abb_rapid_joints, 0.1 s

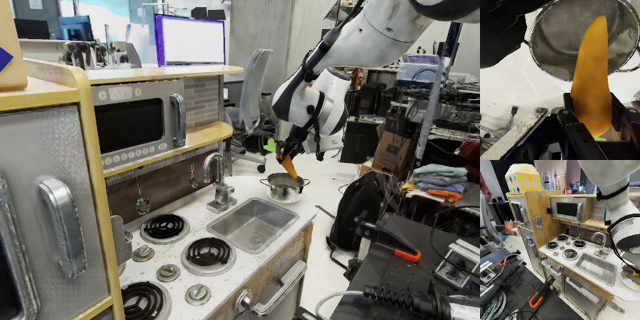R joints -25 65 -3 -76 37 170 -41, 718 -402 200, 47 -17 -86, 33 94 0, 34. Camera 248 400 552, 59 -71 -37, -76 -65 4
MoveAbsJ [-24.7,65.2,-3.4,-76.3,37.0,170.4,-40.7], vmax, fine, tool0;
g_MoveTo 34.2;

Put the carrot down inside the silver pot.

MoveAbsJ [-25.4,71.0,-2.3,-71.2,36.9,171.7,-41.2], vmax, fine, tool0;
g_MoveTo 0.0;
